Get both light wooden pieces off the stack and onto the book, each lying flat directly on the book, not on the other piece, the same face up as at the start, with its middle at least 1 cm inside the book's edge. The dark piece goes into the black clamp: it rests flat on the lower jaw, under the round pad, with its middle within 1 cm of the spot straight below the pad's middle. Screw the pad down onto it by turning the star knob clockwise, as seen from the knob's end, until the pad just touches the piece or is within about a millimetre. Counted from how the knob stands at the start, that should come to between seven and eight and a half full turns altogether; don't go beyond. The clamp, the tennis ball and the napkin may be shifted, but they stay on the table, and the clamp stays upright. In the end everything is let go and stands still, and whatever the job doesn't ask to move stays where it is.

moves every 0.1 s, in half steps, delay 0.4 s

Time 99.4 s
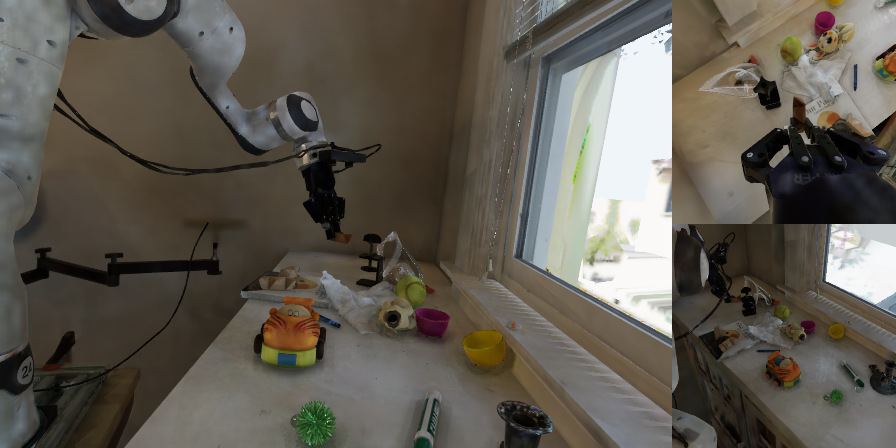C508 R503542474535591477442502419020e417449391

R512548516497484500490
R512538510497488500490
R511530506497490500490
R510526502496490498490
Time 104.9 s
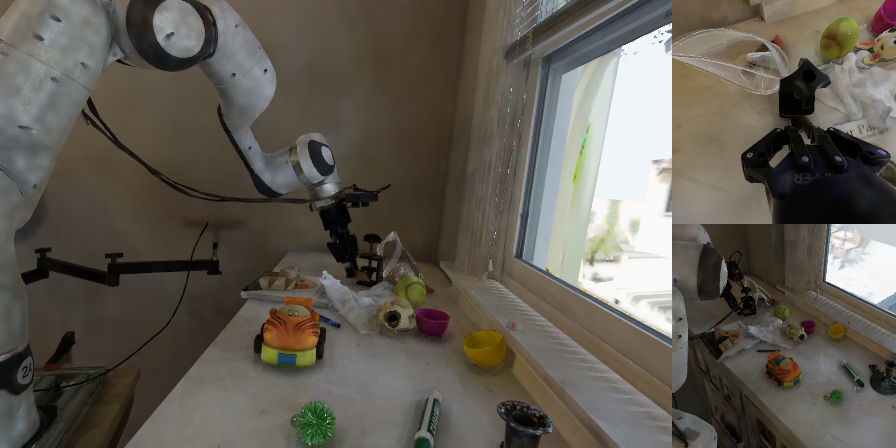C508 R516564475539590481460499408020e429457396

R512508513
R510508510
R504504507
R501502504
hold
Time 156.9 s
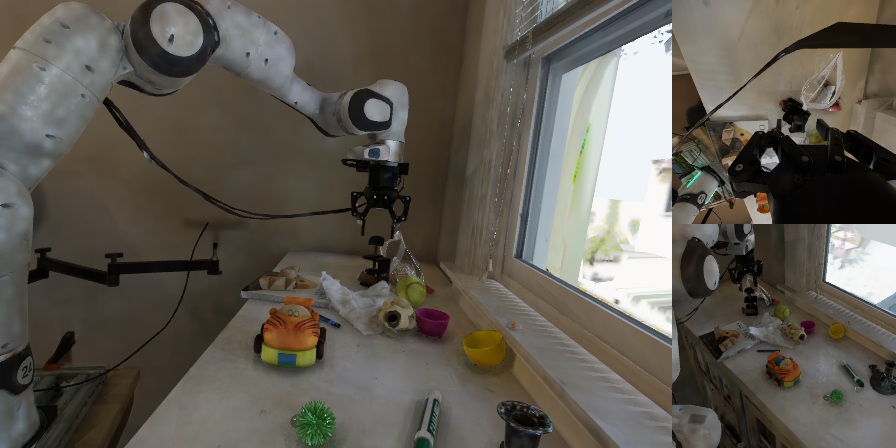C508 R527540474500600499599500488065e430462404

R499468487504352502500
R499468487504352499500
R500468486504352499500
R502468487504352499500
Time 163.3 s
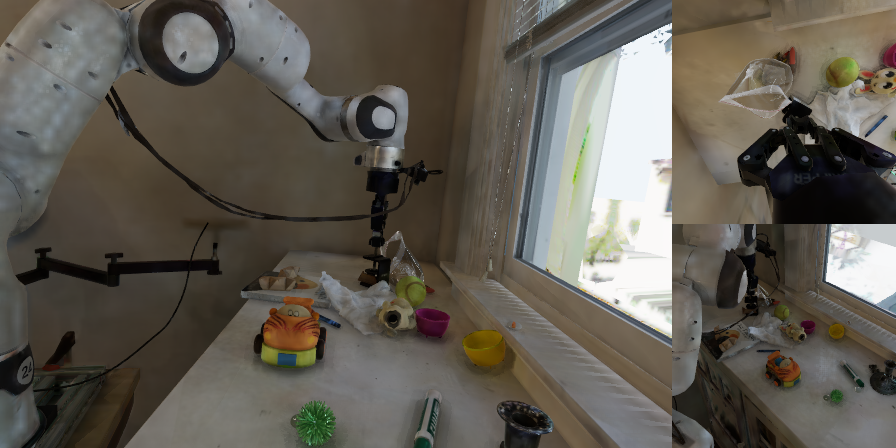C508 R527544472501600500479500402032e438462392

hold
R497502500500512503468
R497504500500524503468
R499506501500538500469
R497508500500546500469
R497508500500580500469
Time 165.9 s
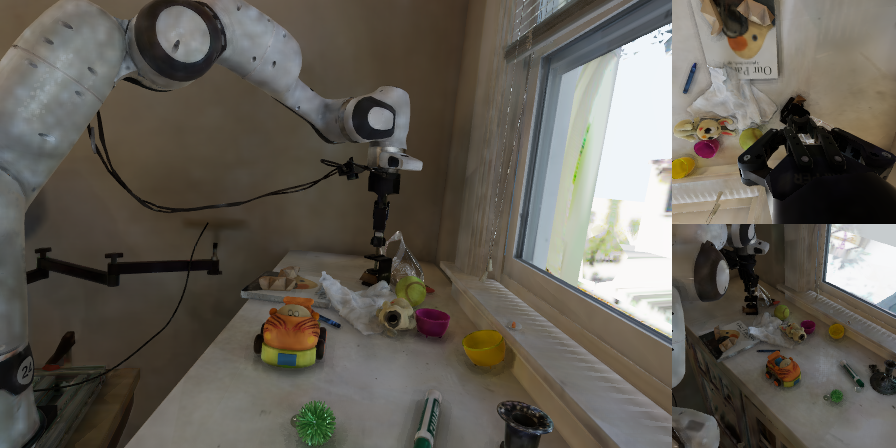C508 R528544473499600500525501597031e433463401

R487510493500652500490
R489510491499628501490
R489510491500604503490
R489508491500564503490
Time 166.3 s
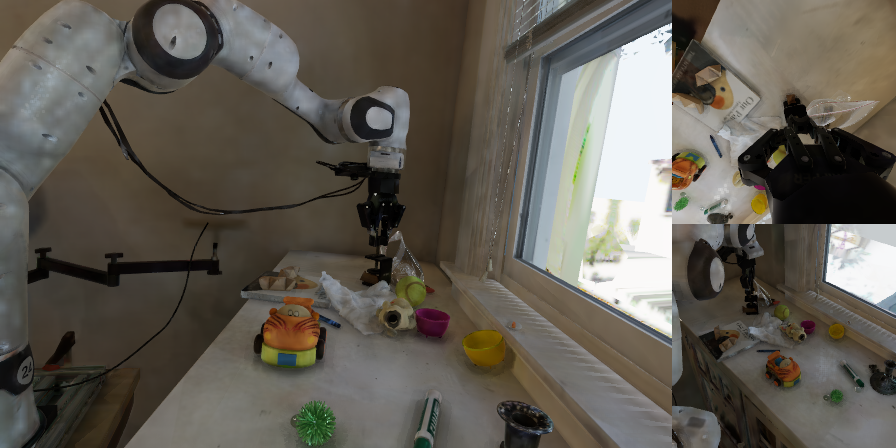C508 R528544473500600500586500552031e432462403

R489508491500536503490
R489508491500516503490
R489508491500508503490
R489508491
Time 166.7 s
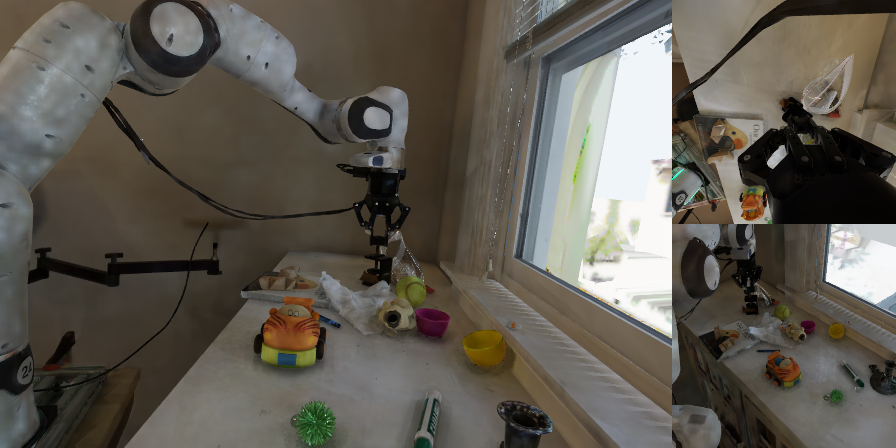C508 R528544473501600500600499491031e430462404

R489508491
R489508491
R489508491
R487508493
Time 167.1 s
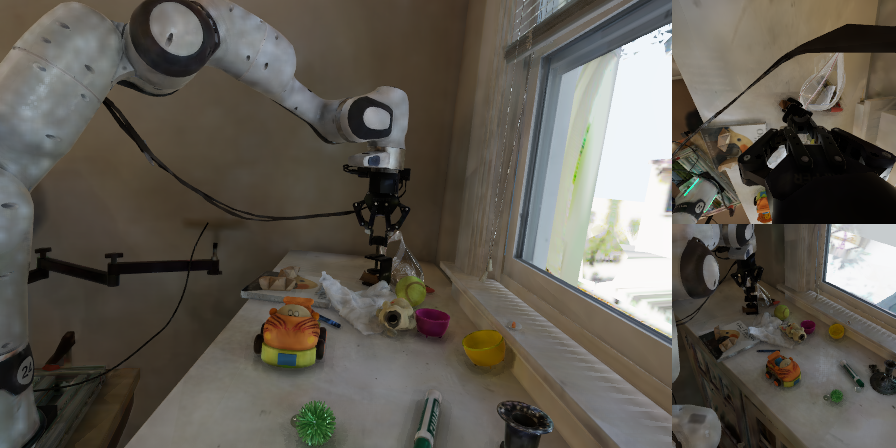C508 R528544473501600500598499481031e430462405

R489508494
R489508494
R492508497
R494508500
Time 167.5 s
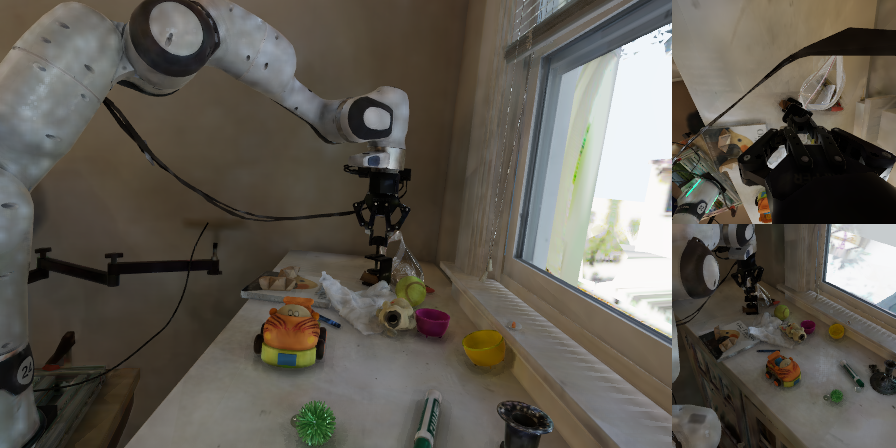C508 R528544473501600501598500480031e430462404

R496508501
R498506504
R498506504
R498508504
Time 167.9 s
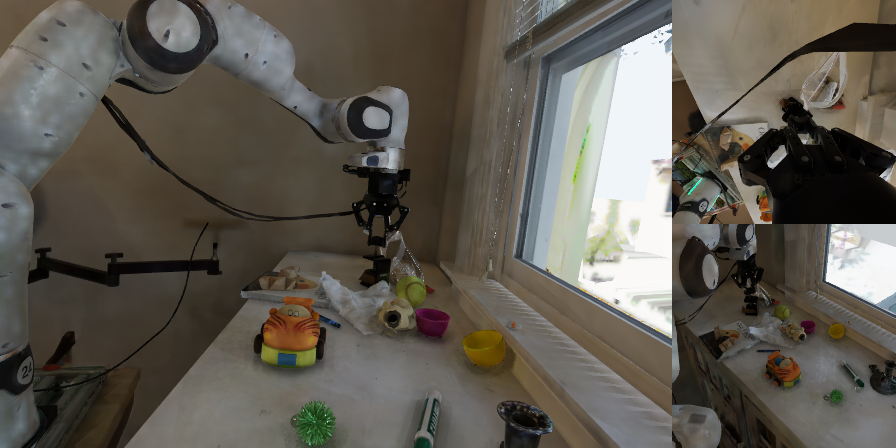C508 R527544472500600500598500480031e429462404

R498506504
R498506504
R498506504
R498506504
R498508504
R498504504500500500534
R498502504500500500534
R500488503500500500534
R506464506500500497525
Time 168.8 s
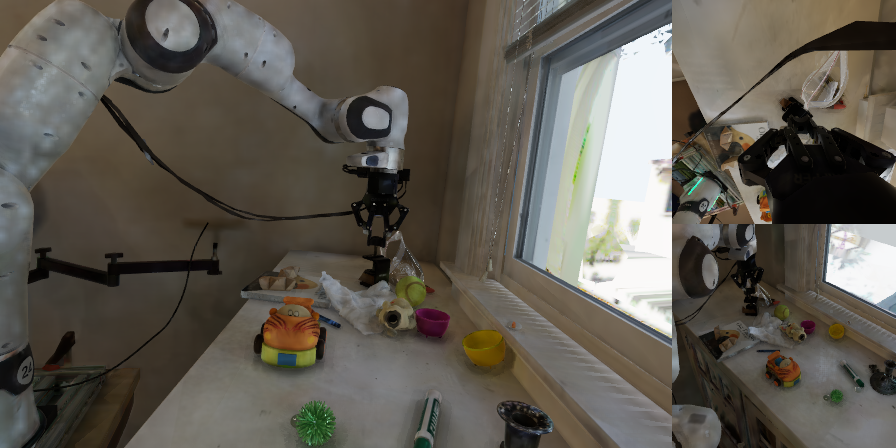C508 R527544472500600500598500480031e429461404

R513440507502500496515
R513426507502500496506
R515428507502484496500
R517436509502468496500
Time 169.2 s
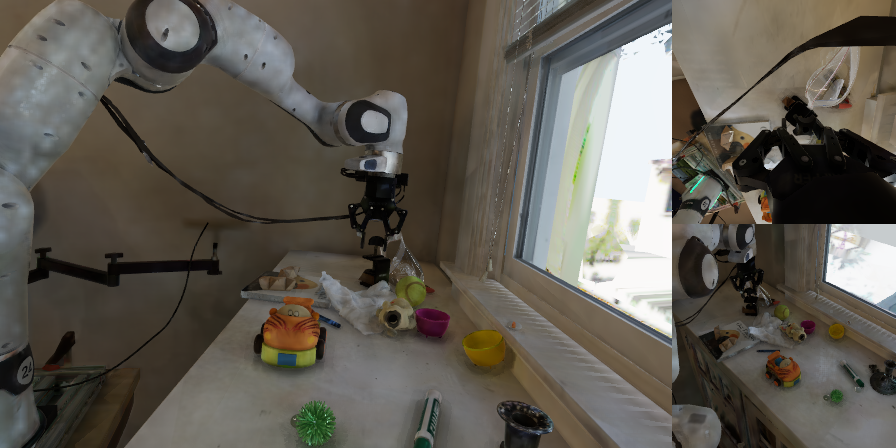C508 R525547471498600499598502480054e429461404

R518452508502426496500
R520464506502392496500
R524470502500368494500
R527472499500358494500
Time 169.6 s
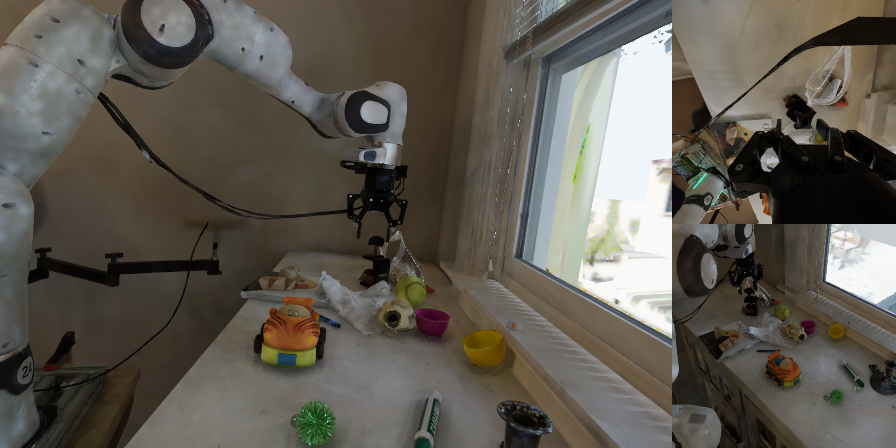C508 R524541471498600500598502482065e428460403

R528470498500354494500
R530470499500352494500
R530468499502352493500
R530470499502352493500
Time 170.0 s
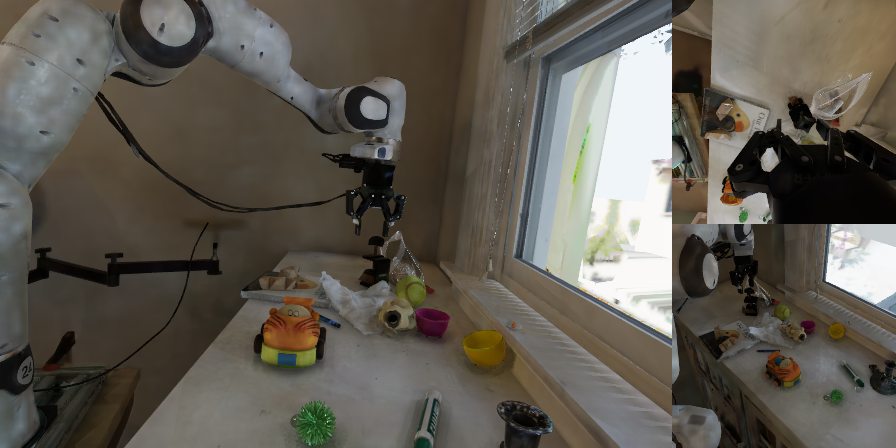C508 R523540472497600501595503531065e428460402

R531470498502352493500
R531470498502352493500
R534470498503352492500
R534470498503352492500
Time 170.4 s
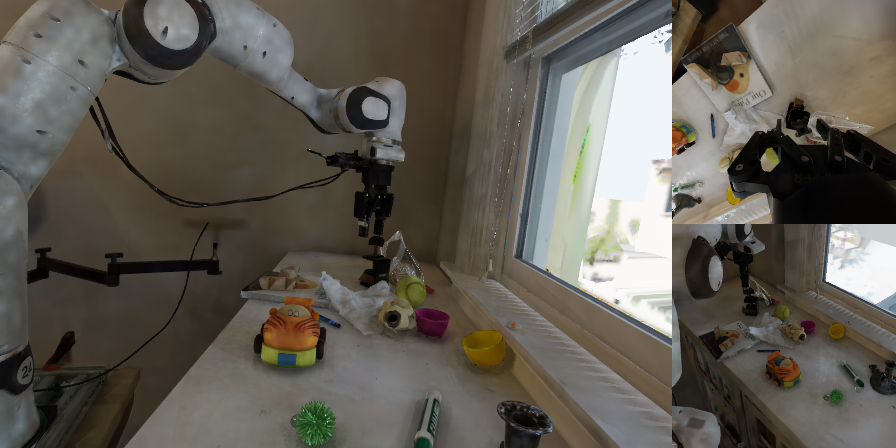C508 R523540472496600500551502586065e430460400

R537470498503352492500
R538470497503352492500
R538472497503352492500
R540472495503352492500
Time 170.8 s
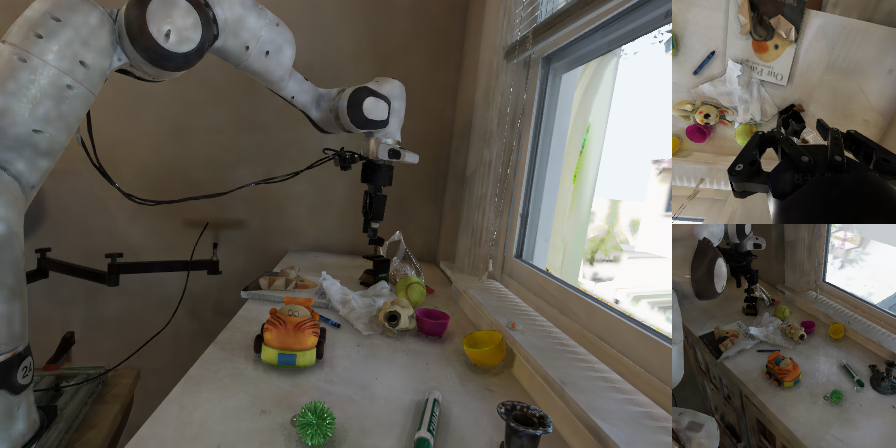C508 R522540472496600499480500598065e431460399

R540474495504352493500
R540474495504352493500
R541476494504352493500
R541478494502354493500
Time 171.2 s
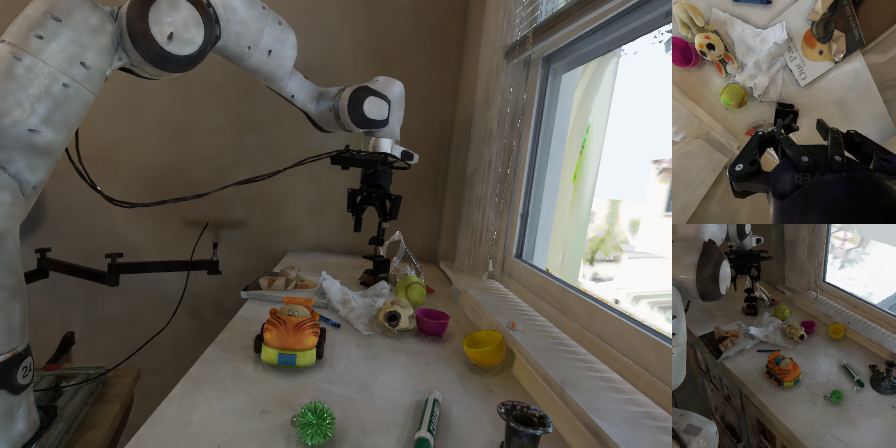C508 R522539473496600499419498559065e432460397

R540480493502354493500
R540482493502354493500
R540480493503354494500
R540480493503354494500
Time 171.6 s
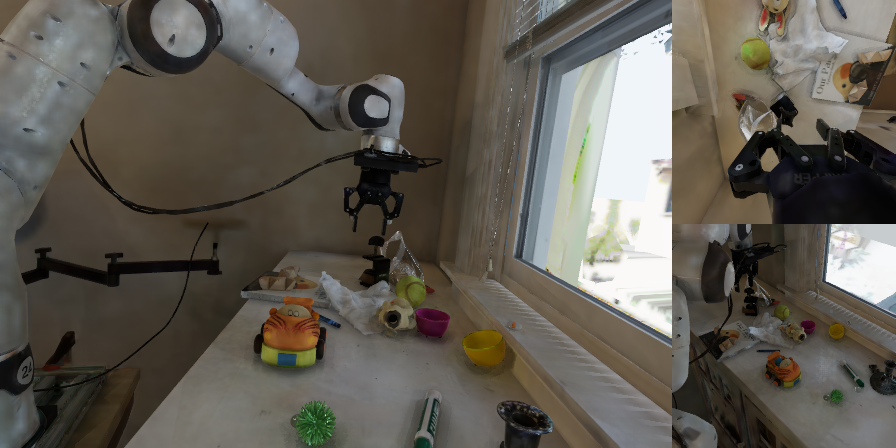C508 R522538473497600500401497489065e433459395

R541486491502380496500
R541494491502406496500
R541504491502438496500
R543508493503460494500
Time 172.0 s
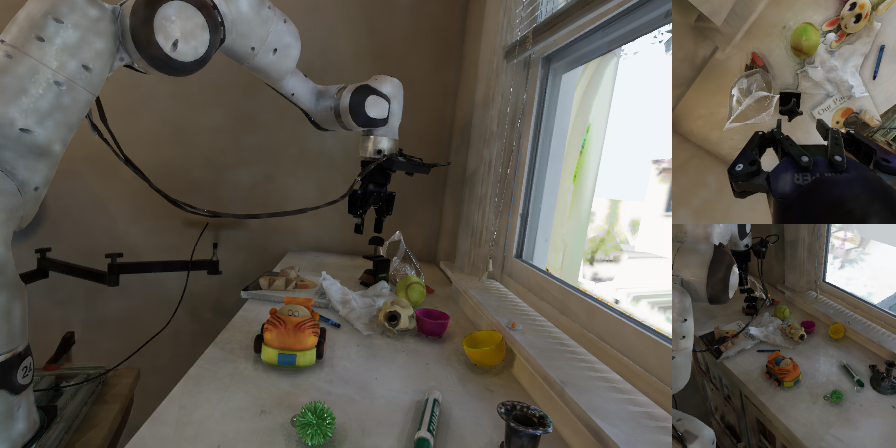C508 R522539473498600499434498425065e434460394

R543508493503476494500
R544504494504484493500
R545500495504488493500
R545500495504492490500
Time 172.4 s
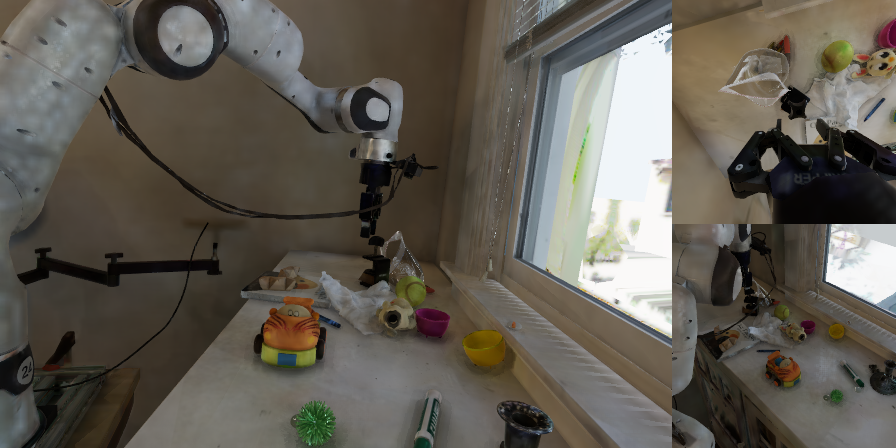C508 R522541473497600499474498403065e436460393

R545500495504494490500
R545496495504496490500
R545490495504498490500
R548484496504498490500
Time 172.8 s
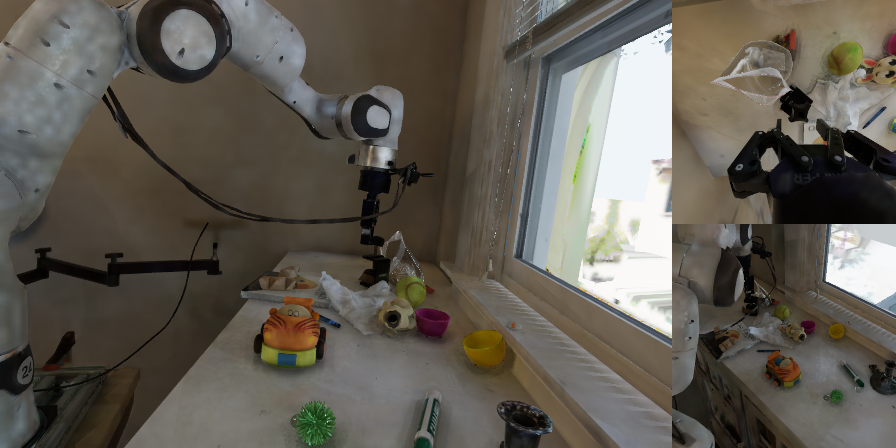C508 R521544473496600498482497402065e437461393

R548482496504498490500
R548480496506498492500
R547480497504498493500
R541482497504498493500
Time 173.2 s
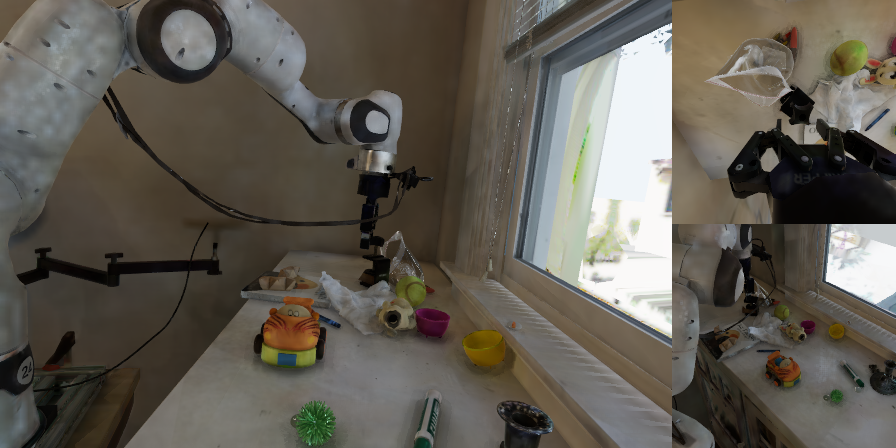C508 R521547473496600498483497402065e437461393

R531486501
R517492506
R507498507
R501502507
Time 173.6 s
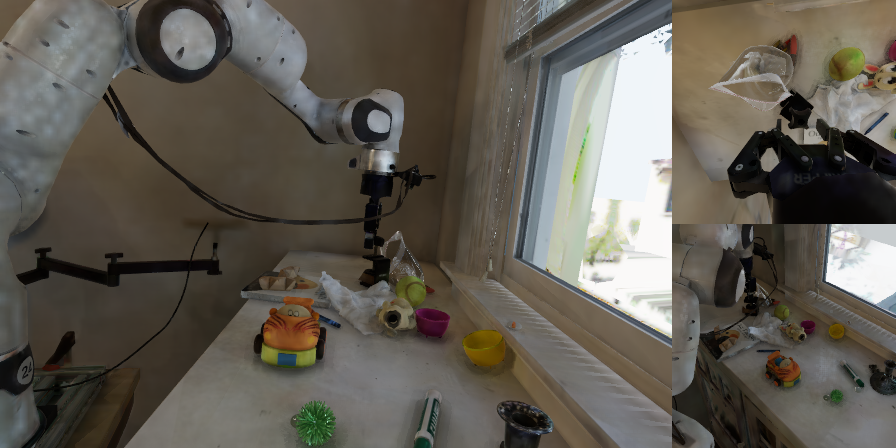C508 R524546472499600499483499402065e437461392

R498502504
hold
hold
R497498497
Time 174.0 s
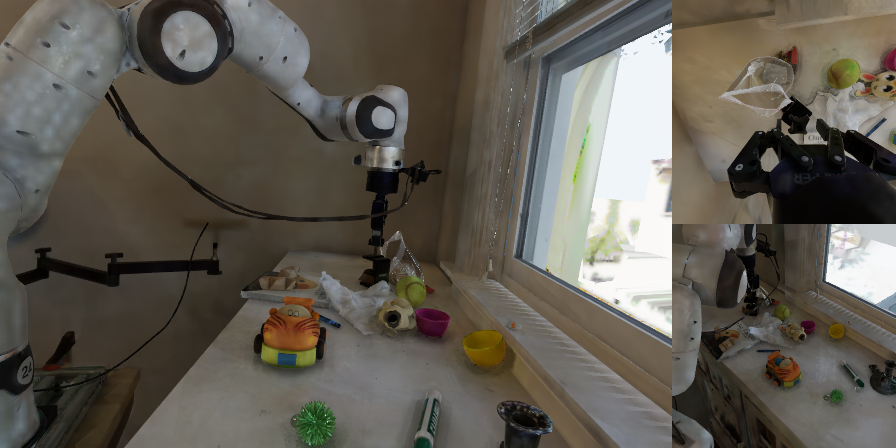C508 R527544472501600500483501401065e438462392

R497498497
R497498497
R497500497
R497500497
R497500497
R497500497
R499500496
R497500494499508501490
R499498496499516501490
R499498496499516501471
R499498499500514500478
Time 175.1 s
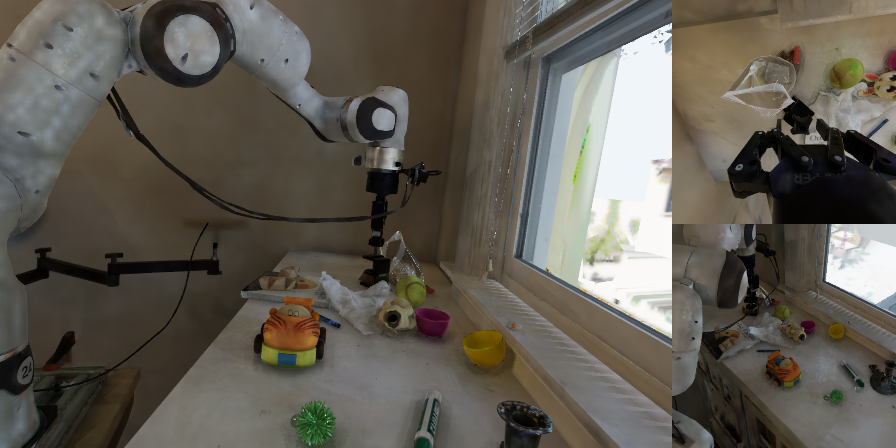C508 R527544473501600501484501401065e439462392

R499498501500510500482
R497498503500508500491
R497498503500506500500
hold
